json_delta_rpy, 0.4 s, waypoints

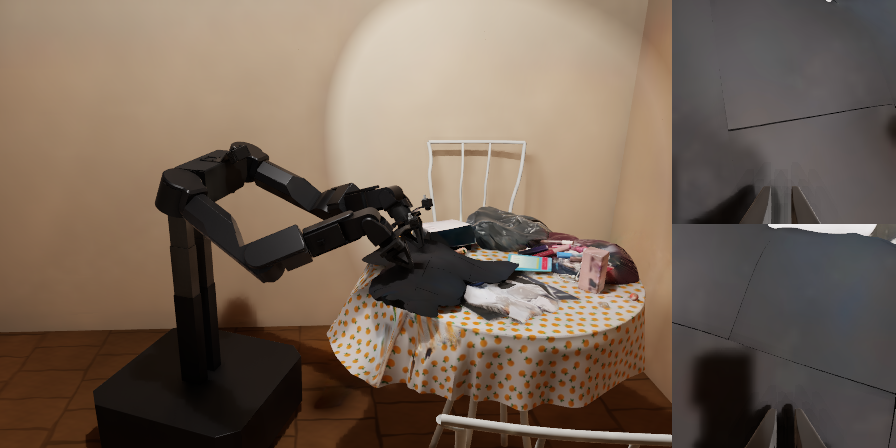R 814 -129 86, 65 17 -74, 25 -97 -1, 8. L 810 3 98, 62 -24 -75, -22 -97 13, 9. Base. Camera 1199 -1699 792, -34 88 -34, 93 36 0

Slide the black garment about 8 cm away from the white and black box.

{"right": {"position": {"x": -30.1, "y": -0.6, "z": 66.2}, "rotation": {"roll": 1.5, "pitch": -5.8, "yaw": -0.1}, "grip": 0.84}, "left": {"position": {"x": -32.9, "y": 23.6, "z": 64.5}, "rotation": {"roll": 1.4, "pitch": -7.2, "yaw": -0.6}, "grip": 0.84}, "base": {"forward": 0.0, "left": 0.0, "turn_left": -0.1}}
